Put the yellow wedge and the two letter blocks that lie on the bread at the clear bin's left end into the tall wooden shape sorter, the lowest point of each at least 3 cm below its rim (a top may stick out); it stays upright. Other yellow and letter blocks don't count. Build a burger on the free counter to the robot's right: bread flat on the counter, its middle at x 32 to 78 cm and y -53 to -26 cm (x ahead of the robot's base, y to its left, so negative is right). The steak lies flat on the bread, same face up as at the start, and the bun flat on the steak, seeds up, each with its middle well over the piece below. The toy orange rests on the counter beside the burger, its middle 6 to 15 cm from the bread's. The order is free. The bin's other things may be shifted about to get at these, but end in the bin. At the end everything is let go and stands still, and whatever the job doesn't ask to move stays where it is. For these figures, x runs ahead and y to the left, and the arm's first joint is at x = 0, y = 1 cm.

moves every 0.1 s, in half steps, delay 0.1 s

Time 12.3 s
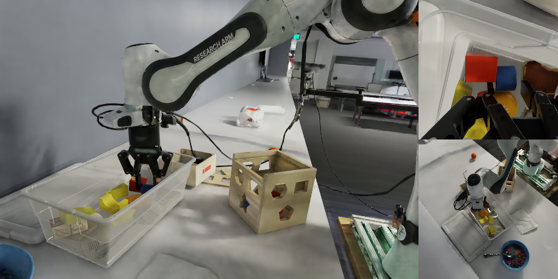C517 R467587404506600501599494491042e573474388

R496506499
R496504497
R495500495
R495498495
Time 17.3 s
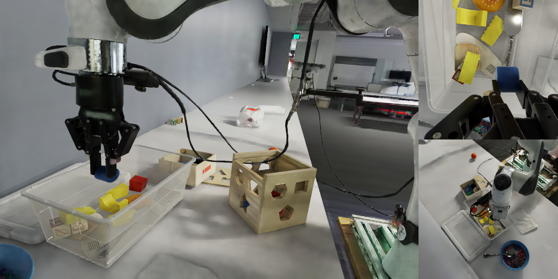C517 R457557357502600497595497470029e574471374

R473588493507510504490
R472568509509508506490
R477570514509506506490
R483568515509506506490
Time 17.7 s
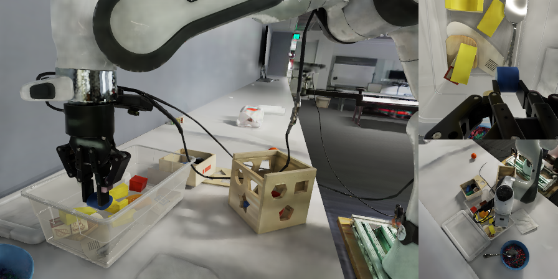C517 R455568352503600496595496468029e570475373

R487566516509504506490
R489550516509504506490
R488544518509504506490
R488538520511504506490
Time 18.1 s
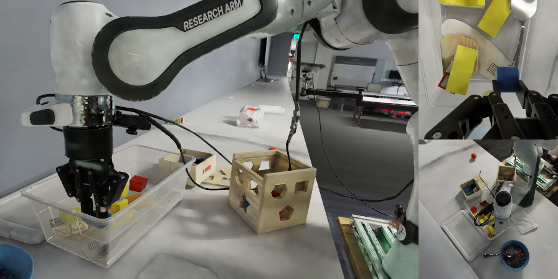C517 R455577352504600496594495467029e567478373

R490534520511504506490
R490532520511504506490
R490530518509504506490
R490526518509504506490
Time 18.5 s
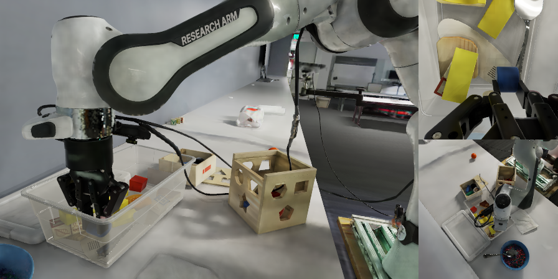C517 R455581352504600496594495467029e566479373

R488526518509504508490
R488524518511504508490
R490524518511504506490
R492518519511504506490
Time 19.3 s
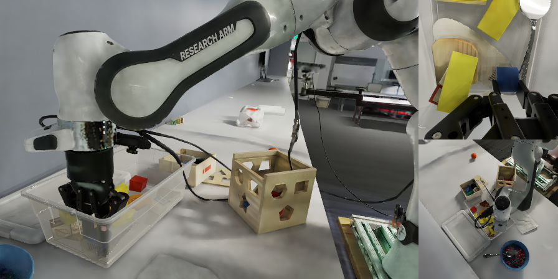C517 R455586352503600496594496467029e565480374

R491506516509504506490
R493504513509502506490
R496504507505502503490
hold
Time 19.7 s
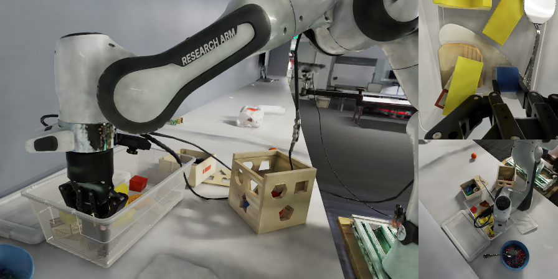C517 R454587354501600499594499466029e565480373

hold
hold
hold
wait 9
R500498500500500500514
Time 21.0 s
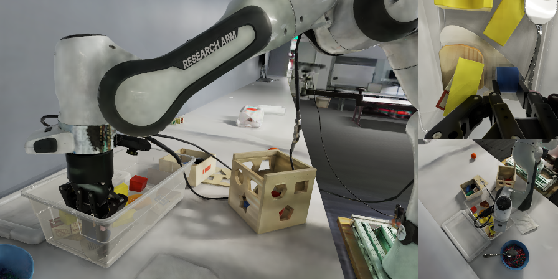C517 R453587354501600500594500465029e565480373

R502498500500500500508
R502498500500500500509
hold
hold
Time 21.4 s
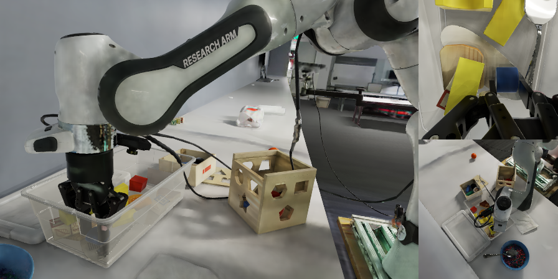C517 R453587354500600500594500465037e565480373

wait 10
R498454500
R498408500
R495376505506504499500
R491362506511510498500
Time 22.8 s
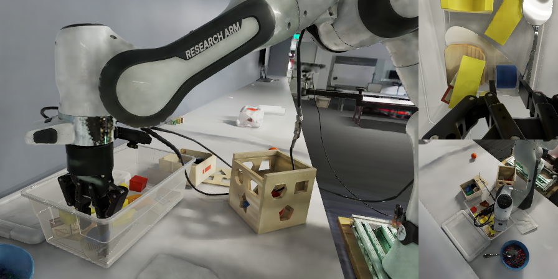C517 R453581355499600501594501465037e567478373

R479406512521518496500
R467456520531526496500
R461504523534528494500
R458532518530526494500
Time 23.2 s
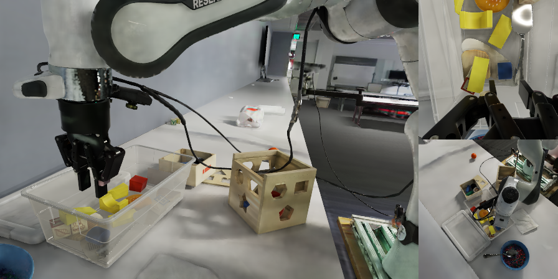C517 R452565358500599511590505457037e569476370

R458538514522520492500
R459536512518518493500
R463528511515514495500
R466520509515512495500
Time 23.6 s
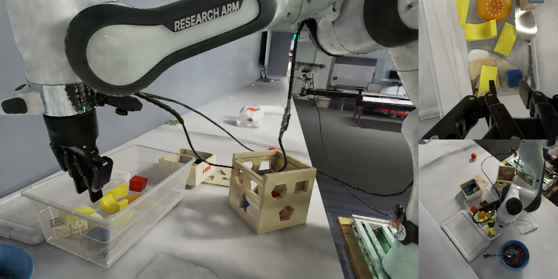C517 R449569360504597523586508450037e564483366

R470518506513512494500
R472518507513512494500
R472520507513512496500
R477520504511510496500
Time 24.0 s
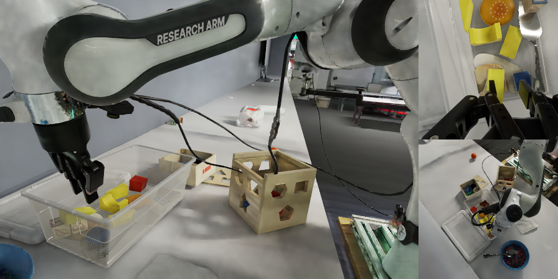C517 R447570362507596529583510446037e560489364

R482516500507506497500
R486512499505504497500
R490510500
R492508500
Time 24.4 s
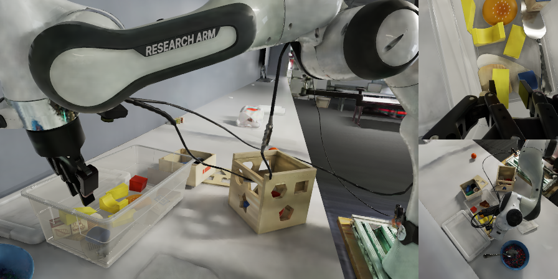C517 R445571362508595531582512444037e557494362

R492508498
R490506498
R488498498
R488492498
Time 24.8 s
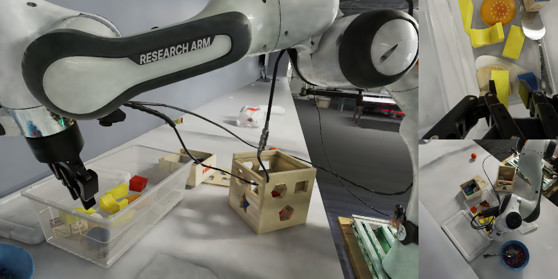C517 R445574362510594532582510444037e556496362

R492486498
R496488501
R500492500
hold
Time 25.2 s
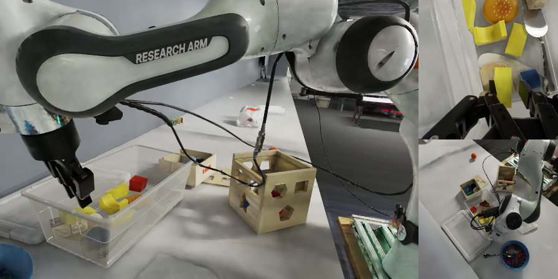C517 R444572362509594532582511443037e555498361

hold
R504502501
R504502501
R504502501
R504502501
R504502501
R504502501
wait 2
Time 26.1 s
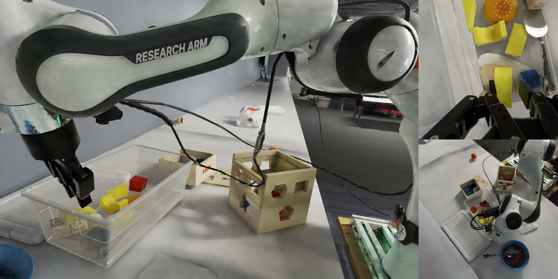C517 R444572362509594532582511443037e555498361

hold
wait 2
R495506503500500502509
R491514506500500502509
R491514506498500502508
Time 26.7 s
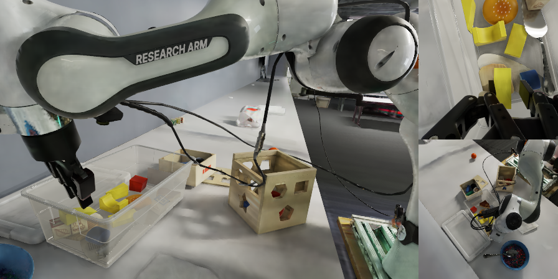C517 R444573362510594532582511443043e555498361

R489520504
R487526502
R486530499
R486532497
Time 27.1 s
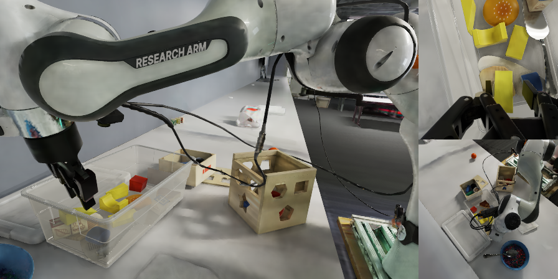C517 R444574364510594533582511443047e555498362

R486532497
R488530498
R488526498
R488520498
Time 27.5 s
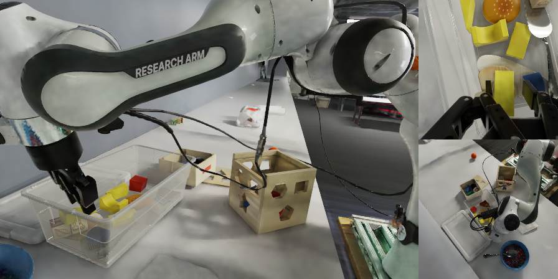C517 R444577364510594532582510444047e555499362

R489516496
R489512496
R489510496
R488510498
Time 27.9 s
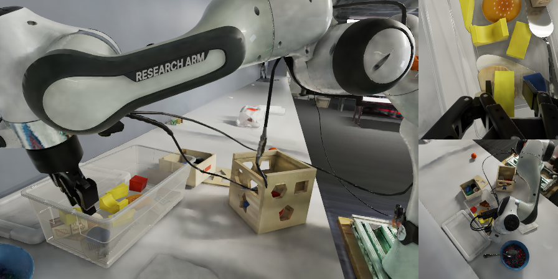C517 R444578364510594532582510444047e555499362

R488510498
R490510498
R492508498
R495504497
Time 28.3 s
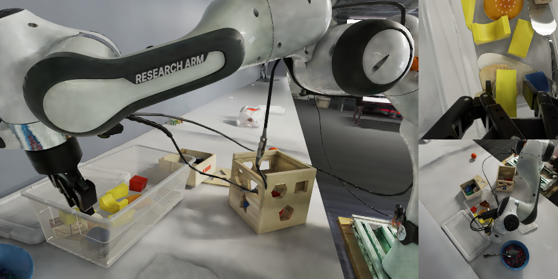C517 R443579364509594532582511444047e555499362

R496502497
R496498497
R496498497
R496498497
R496498497
hold
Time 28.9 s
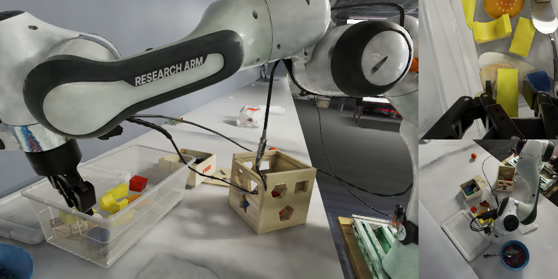C517 R443580364509594532582511443047e555500362

hold
hold
hold
R505500497
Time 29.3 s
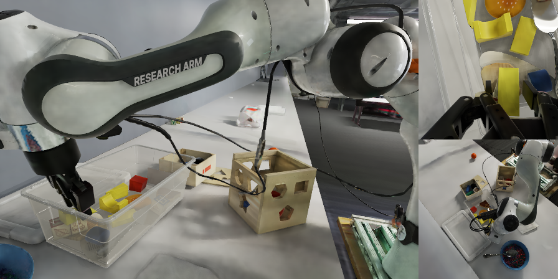C517 R442580364508594532582512443047e554500362

R505500497
R504500499
R504498499
R504498499
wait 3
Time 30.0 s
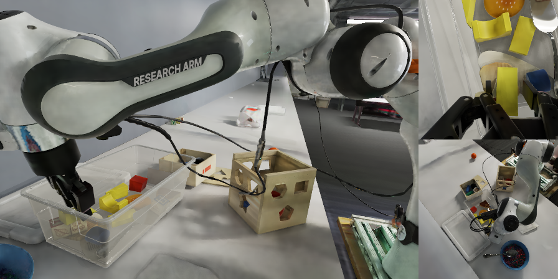C517 R443580363509594532582511443047e554500362

hold
R500500500500500500460
R500500500500500500460
R500500500500500500460
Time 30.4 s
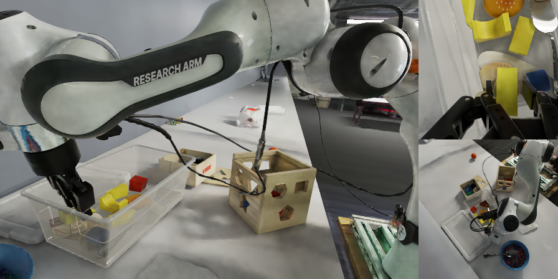C517 R443580363509594532582511443041e554500362

R500500500500500500464
R500500500500500500471
R500500500500500500471
R500500500500500500471
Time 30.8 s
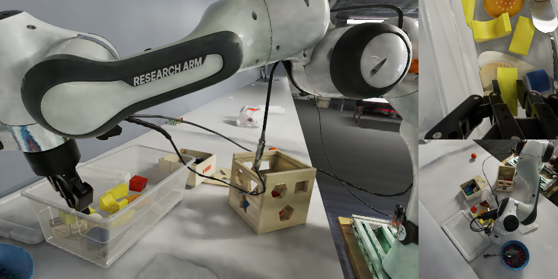C517 R443580363509594532582511443029e554500362

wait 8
R514470511498512502490
R529440520495524503490
R542432535493538505490
R554432547491546506490
R565448554491552506490
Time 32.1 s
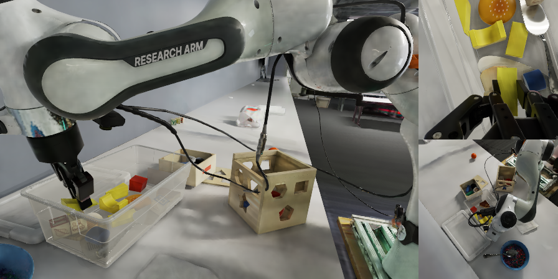C517 R444574365510596527574511434029e556497364

R573460555491554506490
R573468553493554507490
R571472551492554509490
R571472551494554511490
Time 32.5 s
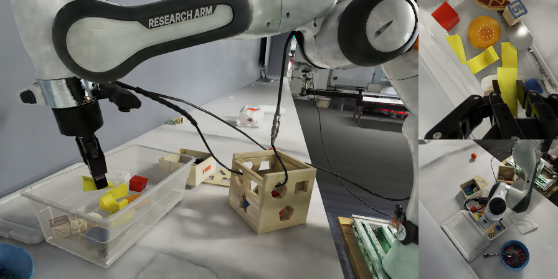C517 R451567373514597519554508416029e560487369

R571474551493554513490
R573472551495554513490
R575472552495554513490
R576472550497554514490
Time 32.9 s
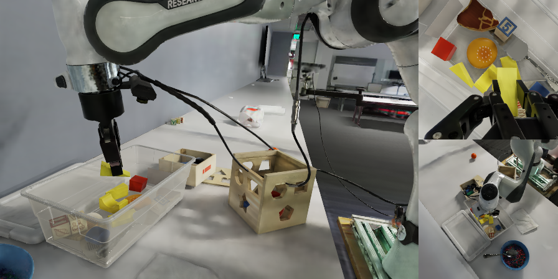C517 R457563380514598511530507405028e567478374

R576472550497554516490
R574474549499554516490
R576474550499554516490
R576474548499554516490
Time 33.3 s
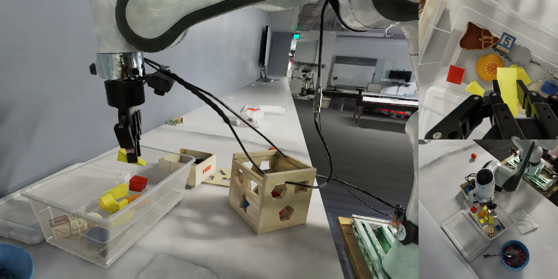C517 R464558388510599506503506400028e576469376

R574476547499554516490
R576494548501554516490
R577512546501554516490
R565548531501538515490
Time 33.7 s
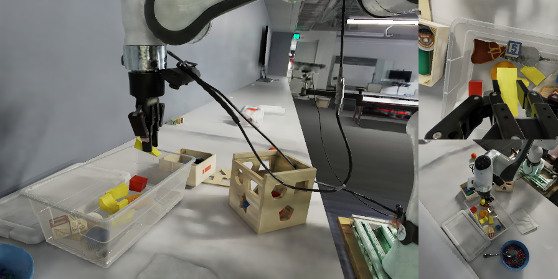C517 R472555395505600504476505403028e585462377

R552576514500524510490
R542594504501514506490
R531576500501508504490
R522572500501506504490
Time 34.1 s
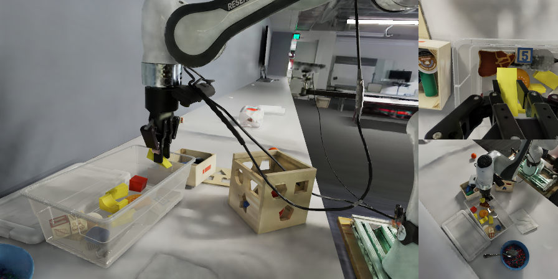C517 R478565398502600503464504407028e589460378

R516568501501504504490
R512568500501504504490
R510552502
R508546502
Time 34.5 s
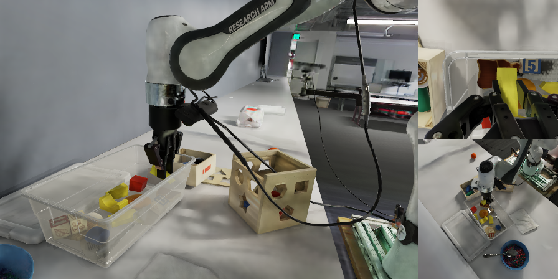C517 R479574398502600503463504407028e587461378

R508540502
R508536502
R508534502
R508532502
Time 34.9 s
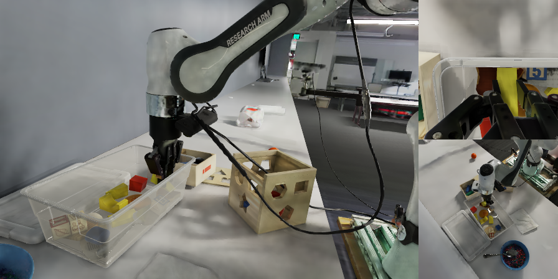C517 R480579398502600503463504407028e586462378

R508528502
R508526502
R508526502
R508526502
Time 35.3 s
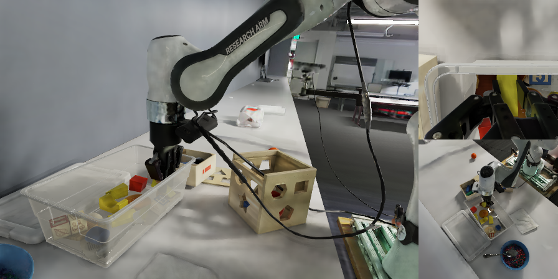C517 R480582398502600503463504407028e584462378

R506520501
R506516501
R506510501
R506508501
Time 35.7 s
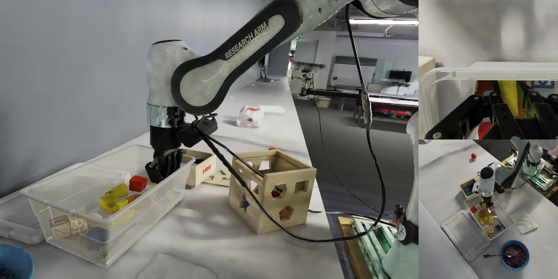C517 R480584398502600503463504407028e584463378

R506508501
R506508501
R508506502
R508502502
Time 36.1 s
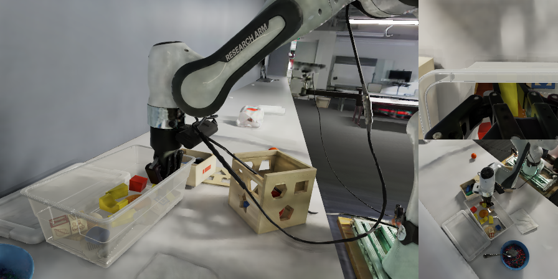C517 R480585398501600504462504408028e584463378

R508502502
R508502502
R506502501
R505502503
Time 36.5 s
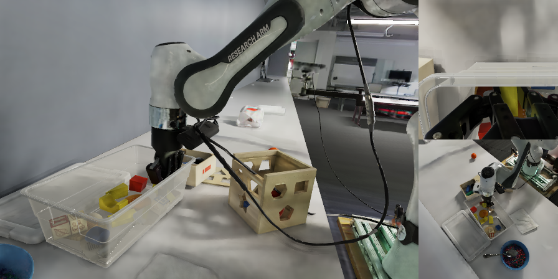C517 R480585398500600504462503408028e584463378

R504500503
R499500504502498502490
R495498505503498505490
R491496506503498507490
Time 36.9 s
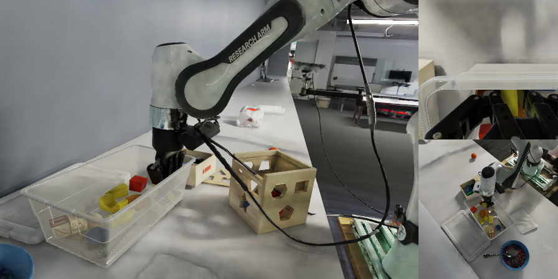C517 R481585398499600504462503408028e585462378

R488496508505498507490
R488496508505498507490
R486494507505498507490
R486494507507498507490
